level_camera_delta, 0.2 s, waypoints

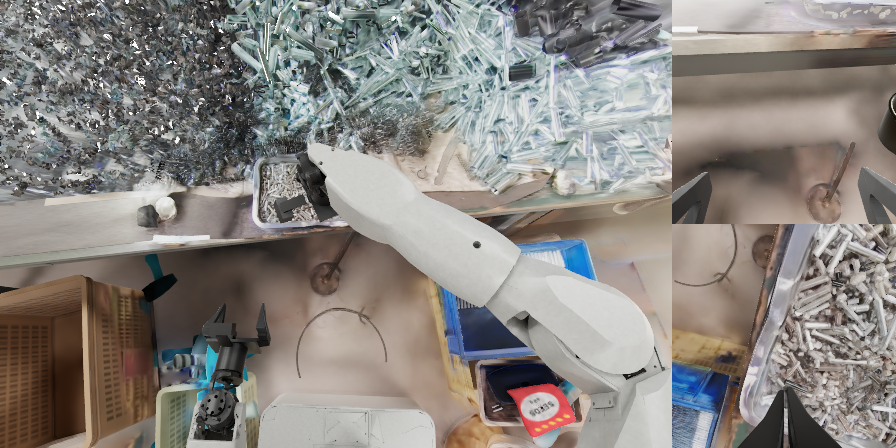R -38 740 259, 1 100 0, -39 0 92, 2. L -234 823 46, 3 40 92, 100 -3 -2, 89. Camera 1378, -3 96 29, 100 3 0

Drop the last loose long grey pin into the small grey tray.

R529498477500502500498 L502499501
